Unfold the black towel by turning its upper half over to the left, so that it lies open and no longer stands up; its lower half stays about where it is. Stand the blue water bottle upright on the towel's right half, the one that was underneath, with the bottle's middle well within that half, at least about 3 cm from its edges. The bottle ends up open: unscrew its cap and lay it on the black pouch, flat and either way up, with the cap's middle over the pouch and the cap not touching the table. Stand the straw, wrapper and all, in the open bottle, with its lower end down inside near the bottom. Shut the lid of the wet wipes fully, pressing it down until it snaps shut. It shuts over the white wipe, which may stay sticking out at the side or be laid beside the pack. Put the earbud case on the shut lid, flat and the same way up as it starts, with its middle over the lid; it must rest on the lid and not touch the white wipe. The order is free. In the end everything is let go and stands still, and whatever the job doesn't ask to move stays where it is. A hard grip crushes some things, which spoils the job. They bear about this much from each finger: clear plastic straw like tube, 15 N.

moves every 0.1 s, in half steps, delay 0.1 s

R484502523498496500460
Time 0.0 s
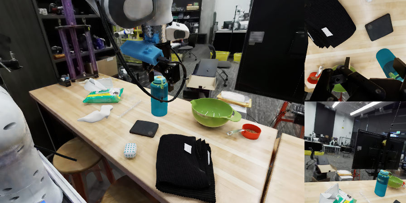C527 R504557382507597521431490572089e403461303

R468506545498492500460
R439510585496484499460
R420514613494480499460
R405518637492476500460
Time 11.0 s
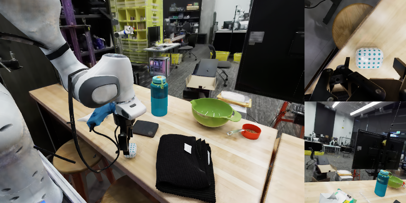C527 R472612365501600501504499600089e412460315

R506532501498496502500
R507518503
R507508507
R507506507498496502460
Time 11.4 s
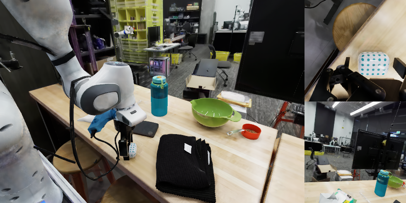C527 R472617364501600500504500600089e418460320

R507506507498496502460
R505506505498496502460
R502506502498498502460
R500504500500498502460
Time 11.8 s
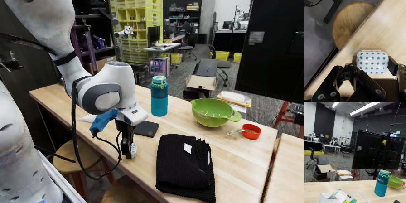C527 R473617365501600500502500600063e418461321

R498504498500500502460
R496504499498500502460
R496504499498500502460
R496504499
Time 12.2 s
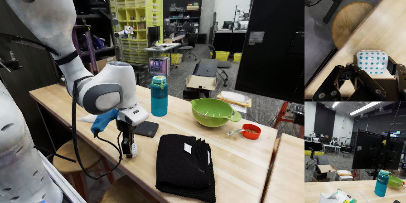C527 R473617365501600501502499600061e419461322

R495504497
R495504497
R495504497
R495504497
R495504497
R495504497
R495504497
R495504497
R495504497
R495504497
R495504497
R495476497
R495446497
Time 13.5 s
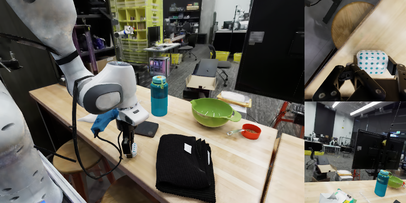C527 R473617365501600501501499600061e418461321

R489416508
R486388523
R467386572
R449394612501504496490
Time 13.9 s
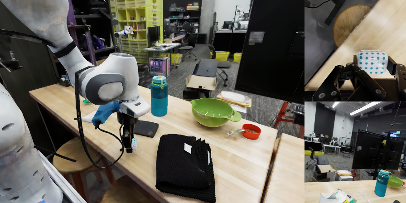C527 R473609367498600499500501600061e413460316

R431420648501506496490
R424442664500506498490
R427460667498506498490
R433470666496508501490
